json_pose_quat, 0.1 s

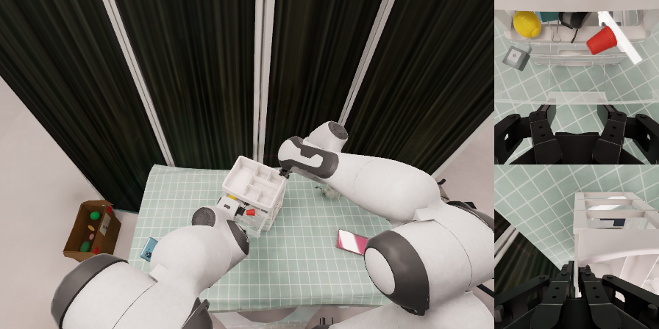R 561 -86 248, 22 36 -90, -87 50 -1, 5. L 381 113 147, 36 -19 -91, -49 -87 -1, 53. Camera -45 71 1073, 62 -2 -79, -3 -100 0
{"right": {"position": [0.561, -0.086, 0.248], "rotation": [0.193, -0.490, 0.844, 0.104], "gripper": 0.005}, "left": {"position": [0.381, 0.113, 0.147], "rotation": [0.049, 0.946, -0.251, 0.201], "gripper": 0.053}}

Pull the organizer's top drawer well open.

{"right": {"position": [0.559, -0.083, 0.244], "rotation": [0.187, -0.490, 0.845, 0.108], "gripper": 0.000}, "left": {"position": [0.349, 0.128, 0.148], "rotation": [0.049, 0.949, -0.251, 0.184], "gripper": 0.065}}
